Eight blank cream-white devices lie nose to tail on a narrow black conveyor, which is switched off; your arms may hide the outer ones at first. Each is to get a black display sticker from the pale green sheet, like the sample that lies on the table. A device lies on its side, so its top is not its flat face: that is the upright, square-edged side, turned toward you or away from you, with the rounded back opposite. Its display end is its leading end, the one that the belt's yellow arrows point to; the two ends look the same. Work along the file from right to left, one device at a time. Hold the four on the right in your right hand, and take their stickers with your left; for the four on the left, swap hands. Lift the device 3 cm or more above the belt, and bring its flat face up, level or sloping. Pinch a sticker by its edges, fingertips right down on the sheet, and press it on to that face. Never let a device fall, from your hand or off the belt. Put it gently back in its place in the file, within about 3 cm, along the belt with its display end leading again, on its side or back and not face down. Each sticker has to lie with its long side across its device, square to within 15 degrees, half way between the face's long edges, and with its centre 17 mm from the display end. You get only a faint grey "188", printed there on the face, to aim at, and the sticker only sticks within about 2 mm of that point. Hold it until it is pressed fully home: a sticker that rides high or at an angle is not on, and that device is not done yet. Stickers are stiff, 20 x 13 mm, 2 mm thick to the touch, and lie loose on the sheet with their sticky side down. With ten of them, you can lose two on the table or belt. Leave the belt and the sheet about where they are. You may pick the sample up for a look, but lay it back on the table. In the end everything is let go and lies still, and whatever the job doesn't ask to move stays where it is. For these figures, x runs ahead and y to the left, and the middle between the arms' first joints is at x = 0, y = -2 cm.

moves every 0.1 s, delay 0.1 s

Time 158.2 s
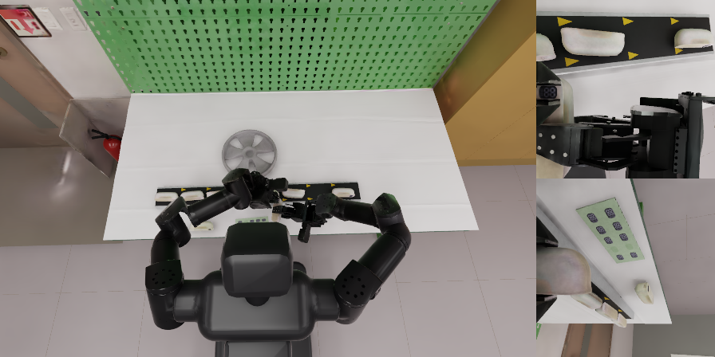C566 R506822354415550518450414508039e594728313 L507817365549587493486500401012e418751314

R498498500 L502503496
R498498500 L501503496
R498498500 L501503496
R498498500 L501503496
R498498500 L501503496
R498498500 L501502497499501499514
R498498500 L501502497499501499508
R498498500 L498496499499500500506
R498498500 L495491500
R499499501 L491484502
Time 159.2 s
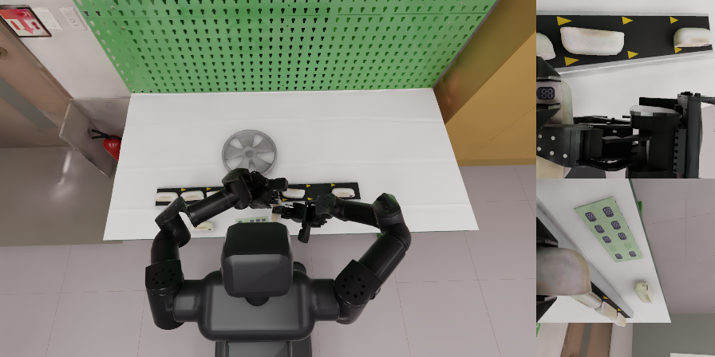C566 R504821354415549518452413508038e594728312 L506815365549587492485500401019e417751315

R502501501 L489479503
R502502501 L491481503
R502502501 L494486502
R502501501 L497493500
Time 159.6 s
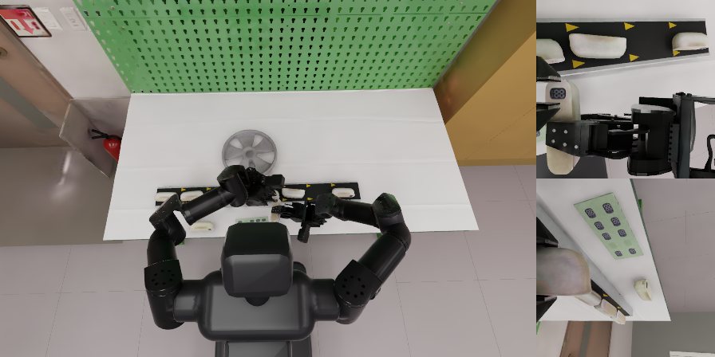C566 R505821354415549518451413507038e594728313 L502809366549587493485500401019e414749315

L499497500
hold
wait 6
R504501502498502498490 L495504498500499501500
R507502504497504497490 L491508497500499503500
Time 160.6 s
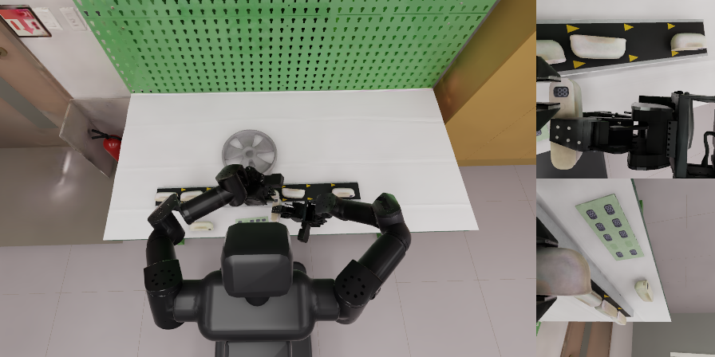C566 R505822355416551519450414509038e595727312 L502808366549587493486500401019e412749315

R514502508494510495490 L481520493500497507500
R521503512490515493490 L474528490501496510500
R529502518487520490490 L465537485501495513500
R535502522485524488490 L460542483500494515500
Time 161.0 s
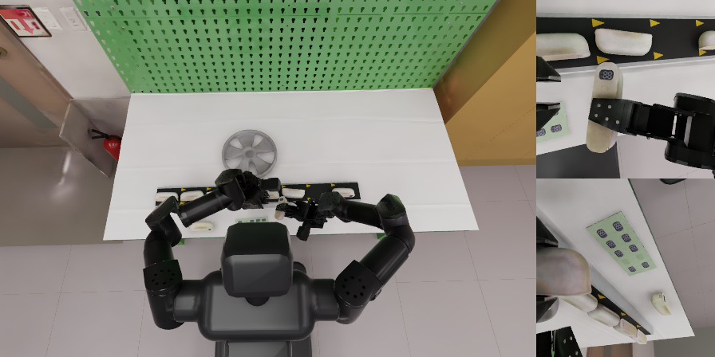C566 R513824359428564526444424532038e598725310 L492818363537593497492500400019e410750313

R539502524483528487490 L456546480500494517500
R543503526481530485490 L455547480501494517500
R544503527480530484490 L458544480500494516500
R543502528480531484490 L460542481500494515500
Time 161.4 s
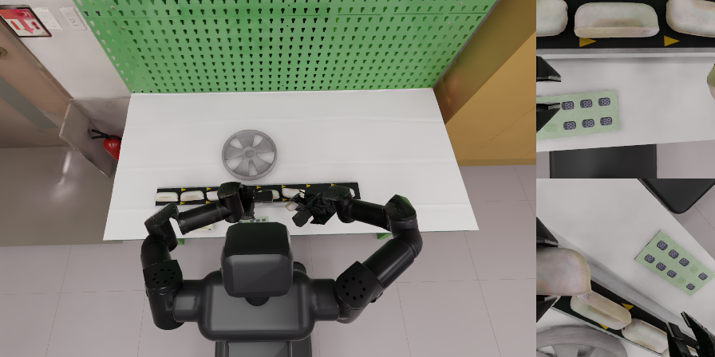C566 R532828369459586529451452573038e600722310 L474835356515599499502499400019e408753309

R539502527481530485490 L468535486500496512500
R536502526482528485490 L475529487500497510500
R532503525484525486490 L485517493500498506500
R525504524486522488490 L493510494499499503500
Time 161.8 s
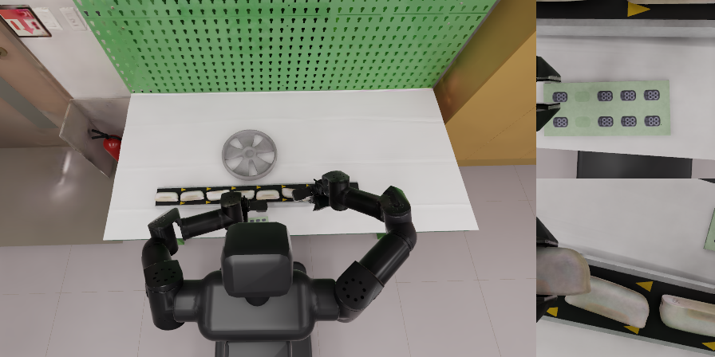C566 R550830379491599514481484597038e593721316 L464845351501600500507500400019e408755307

R518508519488518491490 L497504497
R513512515491514493490 L499503498
R506518507494508495490 L500502498
R500521503497504497490 L500502499
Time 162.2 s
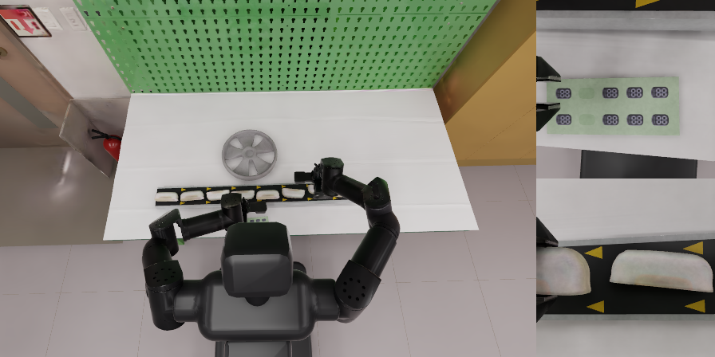C566 R558833386505600502502498600038e582725322 L463846351501600499508499400019e409756307

R495522499 L500502499
R495522498 L500501499
R496521498
R497519498
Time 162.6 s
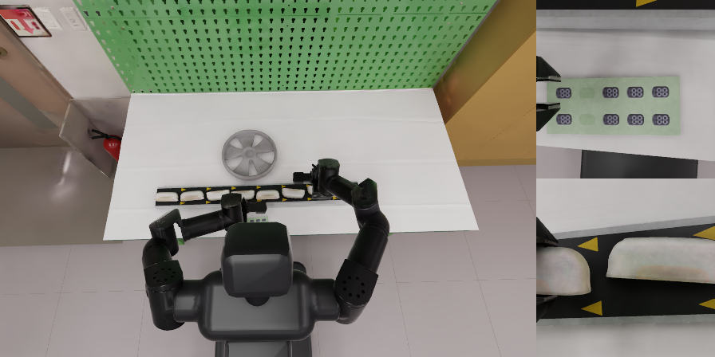C566 R558841386506600501503499600038e576730323 L463846351500600499508499400019e409756307

R497514498
R496509499
R497505499
R497502499
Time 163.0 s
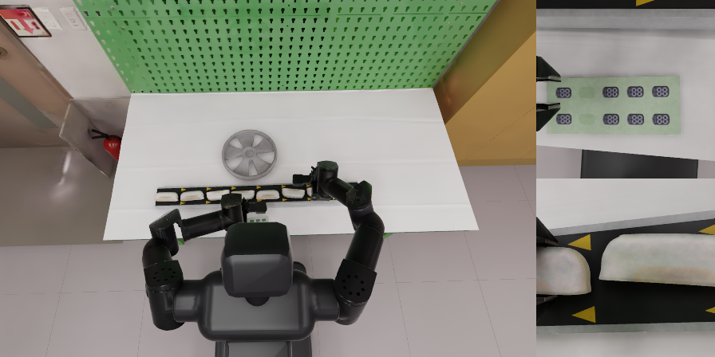C566 R558845386506600500504499600038e574733323 L463846351500600499508499400019e409756307

R498502499
R498502499
R498502499
R498501499
R498501499
R498501499
R498501499499499501527 L500502499
R498501499499499501527 L500503499
R498501499500500500524 L500505499
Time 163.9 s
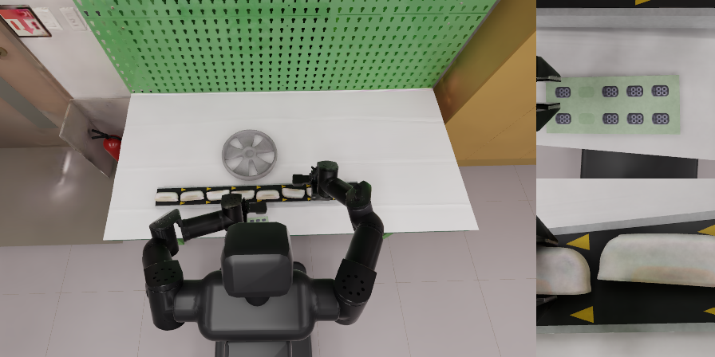C566 R557845385505600500503500600057e573733323 L463847351501600499507499400019e409756306

R500499500500500500508 L500507500501500500500
R500489500 L500510500
R501480501 L499511500
R500472502 L499511501
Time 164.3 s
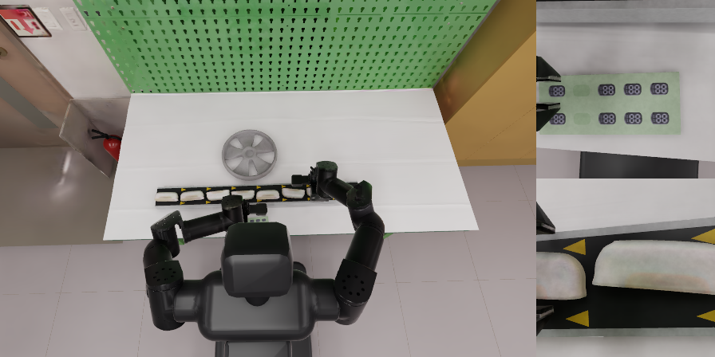C566 R556842385505600499502500600064e575731323 L464850350501600500507500400019e410758305

R498469502 L499511501
R484476503501502502500 L499510500
R473483503501502503500 L498509500
R459492501501502505500 L499506501
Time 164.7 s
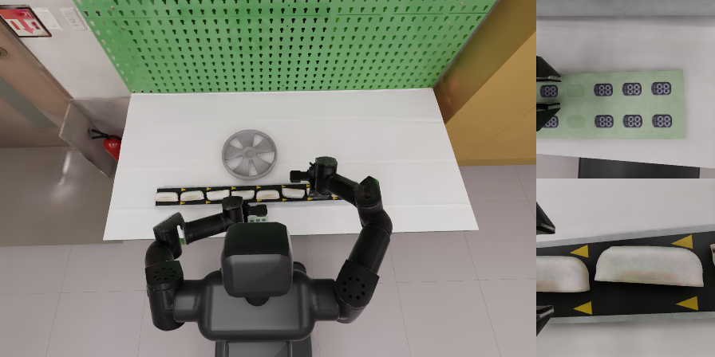C566 R550833385503600500505500600064e577726324 L463854350501600500507500400019e411759305

R451496501501501506500 L499503501
R451499499500501505500
R454501498499501504500 L499501500
R465501498499500504500
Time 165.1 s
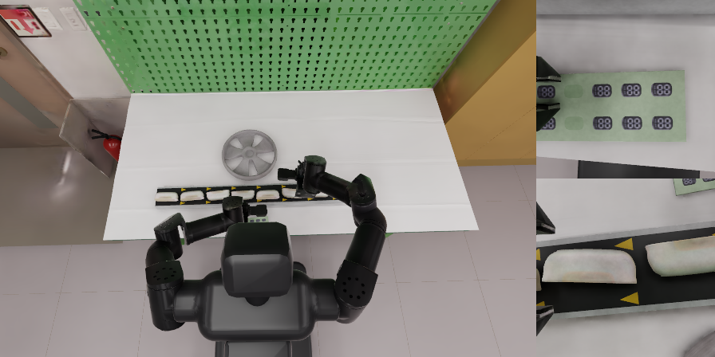C566 R532832385496600500507500600064e572727326 L464855351501600500507500400019e412759305

R476501499
R490501499
R495501500
hold
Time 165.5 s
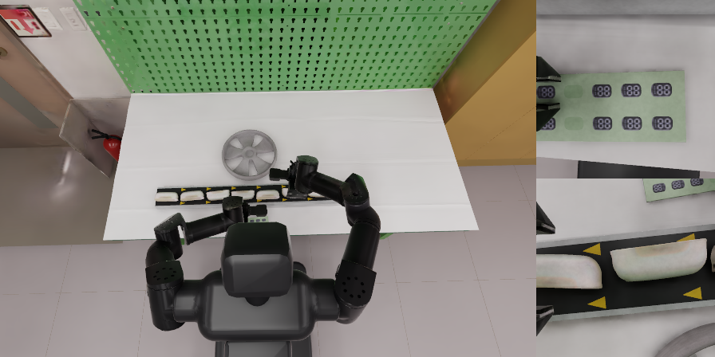C566 R526832384494600500507501600064e569728327 L464855351501600500507500400019e412759305

hold
hold
hold
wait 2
R500502500501501500500 L499501500500500501480
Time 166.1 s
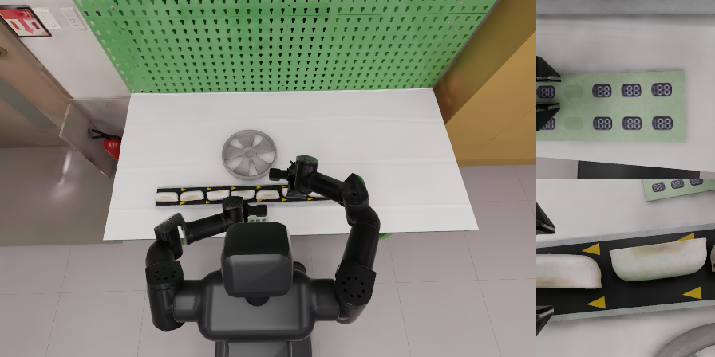C566 R526832384494600500507501600064e568729327 L464855351501600500507500400019e412759305

R500505500 L499501500500500501480
R501512498 L499501498499500500488
R501517499500501500500 L498501498499500500488
R500520499 L499500498499500500488
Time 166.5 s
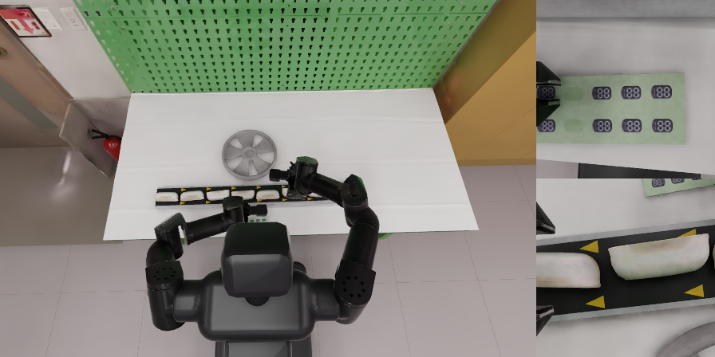C566 R527836384494600501509500600064e567731326 L464855351500600501507501400012e412759305

R499521498 L499498498
R499520498 L499488499
R499519498 L501478501500500499490
R499513498 L508467508501502494490
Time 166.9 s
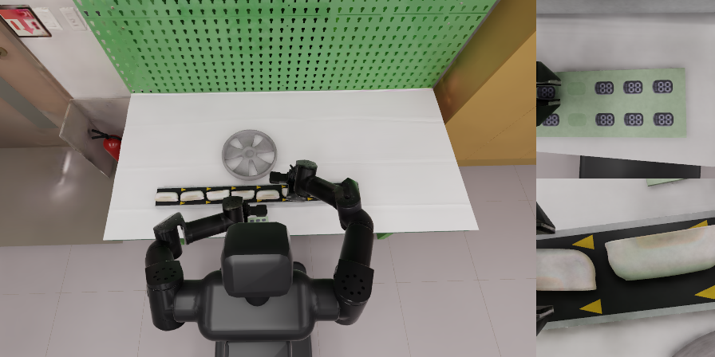C566 R527843385494600501509500600064e564735325 L464851350501600500507500400012e410758305

R499508498 L512461511500504491490
R500503499 L517455516500505487490
L522453519500506485490
L524449521500507483490
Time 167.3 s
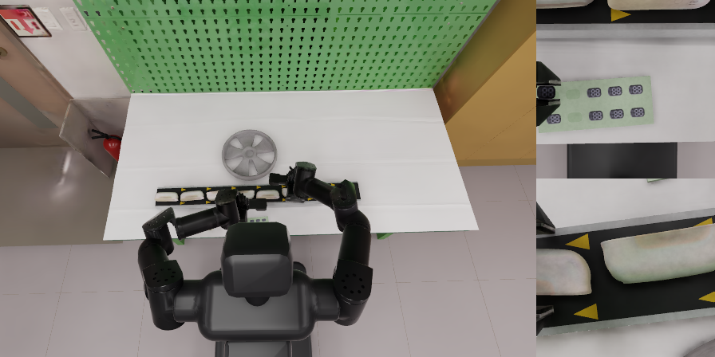C566 R526845384494600501509500600064e562737325 L471835354518598498499498400012e403753307

L525447523500507482490
L523448523500506482490
L522451521500506483490
L517461517500504487490
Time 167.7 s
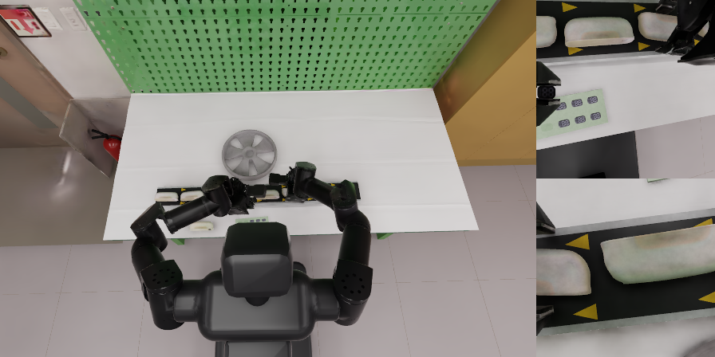C566 R526845384494600501509500600064e562737325 L481816361542591494488499401012e399748308

L512470515500503490490
L507482509500502494490
L503491506
L501496502
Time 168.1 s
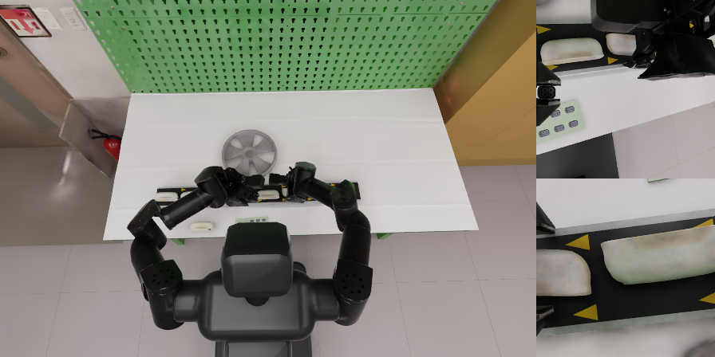C566 R526845384494600501509500600064e562737325 L484808365549587493485500401012e399747309

L501497501
L500497501
L500498501
L500498501
L500498501
hold
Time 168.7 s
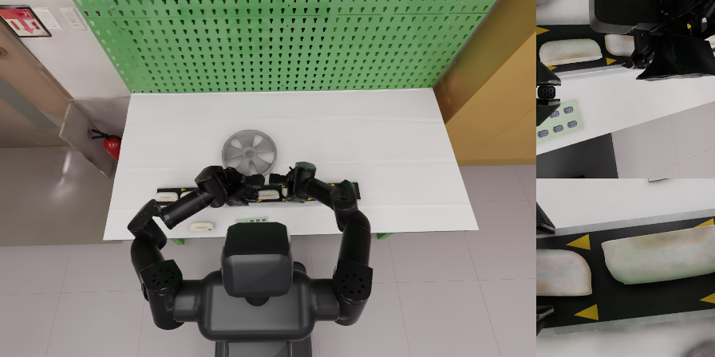C566 R526845384494600501509500600064e562737325 L484808365550587493485500401012e399747309

hold
hold
hold
R500500500500500500460
R500500501500501500460
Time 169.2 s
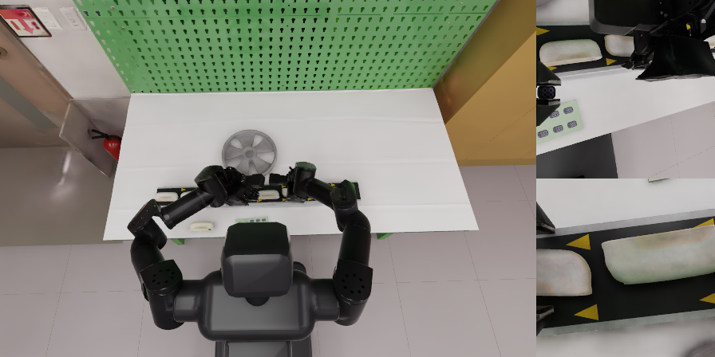C566 R526845384494600501509500600053e562737325 L484807365550587493485500401012e399747309

R500500501500500500460
R499500500500500501463
R498500500500500501463
R499500500500500500463
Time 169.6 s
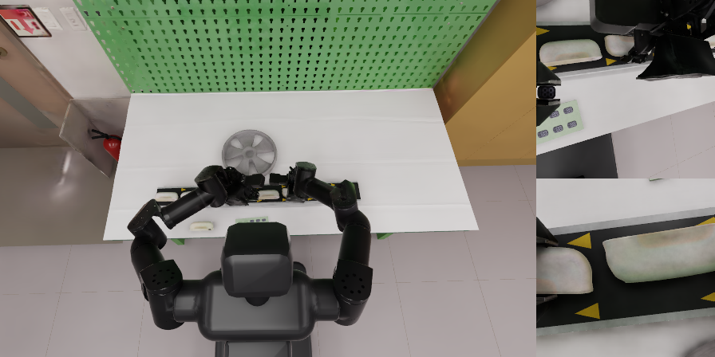C566 R527845384494600501509499600038e562736325 L484807365550587493485500401012e399747309

R499495500
R499491500
R500479501
R502470502
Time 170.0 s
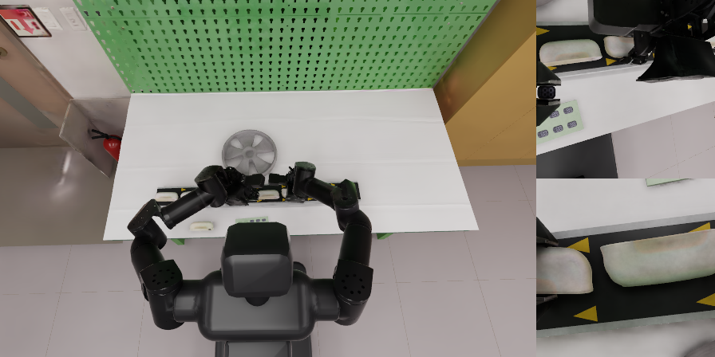C566 R526842383494600500508500600038e565734325 L484807365550587493485500401012e399747309

R501466502503497503490
R499466501506494504490
R498475495510488506490
R496484492513483508490
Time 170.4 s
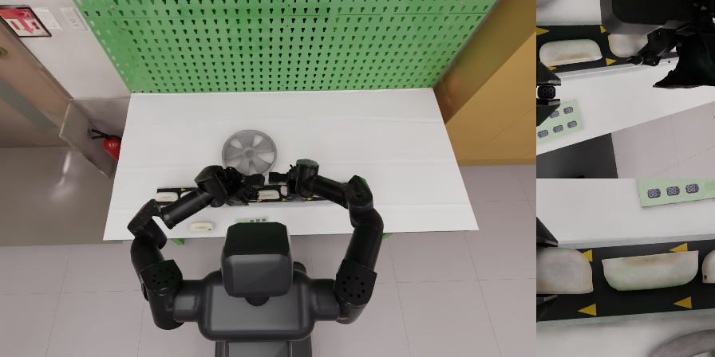C566 R523830382487599507498492600038e575728324 L484807365550587493485500401012e399747309

R495491484515479511490
R494493481517476513490
R492494476518473514490 L504500500
R492495474520471514490 L508500500
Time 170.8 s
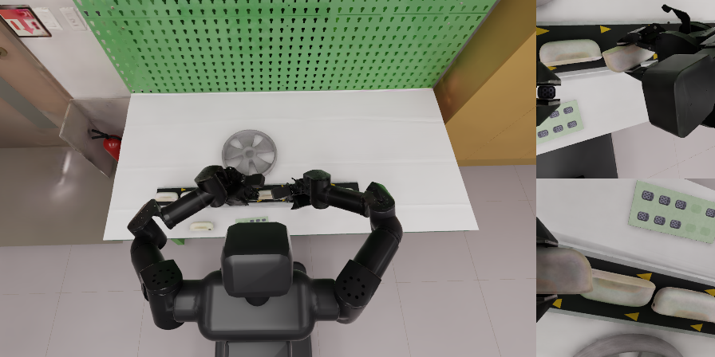C566 R516827375463590522467465588038e589726318 L485807365550587493485500401012e399747310

R490495473521469515490 L515500500
R489495473520469515490 L517501500
R490496475519471514490 L520502500
R489496476519472513490 L521502500
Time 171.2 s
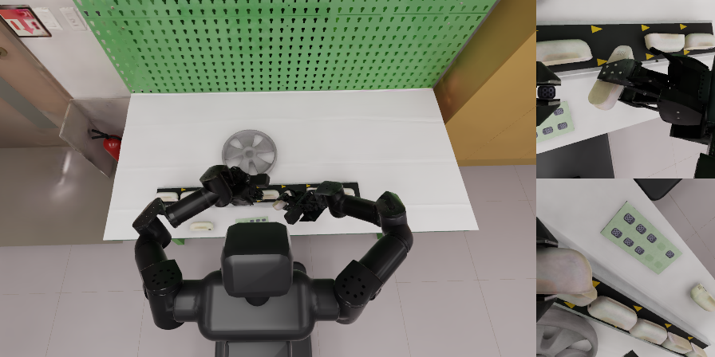C566 R510823364432570523447432551038e595727313 L491807365550586493485500401012e404748312

R489497479517475512490 L521501500
R487498480515477511490 L521501500
R489498485511482508490 L517501500
R490499488508486506490 L514501500499500501490
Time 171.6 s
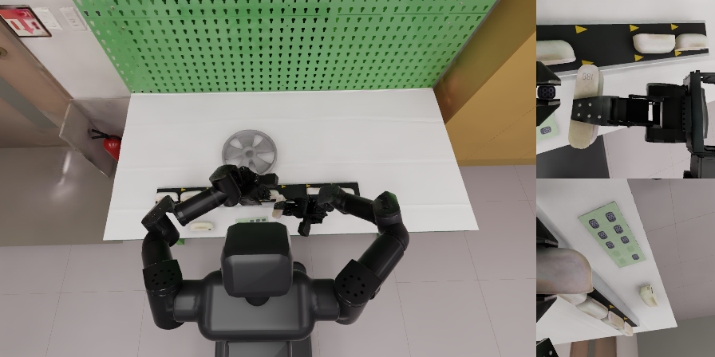C566 R506822356416553511449416516038e592729314 L499807365550586492485500401012e409748314

R493499494505491504490 L507501501
R496500496503496501490 L504501501
R498500498 L501502500
hold
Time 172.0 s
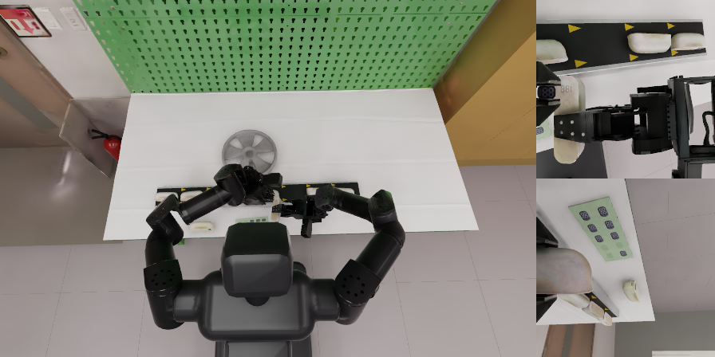C566 R504821354414550507451413508038e590729315 L501807366549587492485499401012e412749315

hold
hold
L502504500
L504506500
L507511500
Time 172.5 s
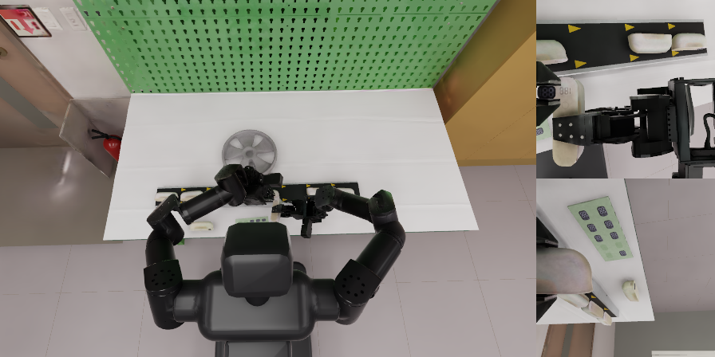C566 R505821354414550507451413508038e590729315 L502808366549587492485499401012e413749315

L509515499
L508515498
L507513497
L506512498
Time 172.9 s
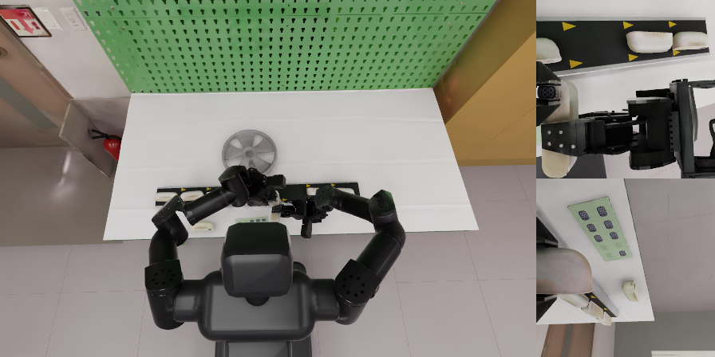C566 R505821354414550507451413508038e590729315 L505813366549587492485499401012e416750315

L505511497
L504510498
L503509497
L502507497
